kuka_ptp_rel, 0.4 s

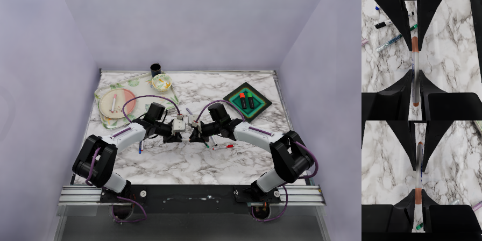R joints 35 90 50 -7 -46 -38, 237 -6 101, -3 86 -52, 100 3 -1, 11. L joints -29 86 47 -13 50 43, 238 45 101, -3 -86 -51, -100 2 2, 13. Camera -160 54 966, 50 -1 -87, 0 -100 1

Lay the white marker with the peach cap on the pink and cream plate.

R: PTP_REL {A1 0.02, A2 0.20, A3 0.16, A4 0.40, A5 -0.52, A6 0.10}
R: GRIP(34.5)
L: PTP_REL {A1 0.01, A2 0.05, A3 0.00, A4 1.07, A5 0.57, A6 -0.09}
L: GRIP(0.0)
